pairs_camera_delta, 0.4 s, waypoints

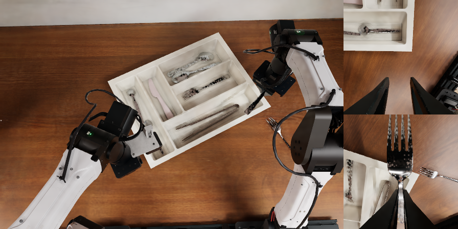R 286 -70 869, 0 39 92, 74 62 -26, 9. L -109 120 766, 17 28 95, 47 82 -33, 35. Camera 894, 0 -37 -93

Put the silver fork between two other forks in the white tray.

R: position x=-135 y=-38 z=+20 rotation rx=+1.5 ry=+6.3 rz=+16.6 grip=-9 | L: position x=+0 y=+0 z=+0 grip=+1
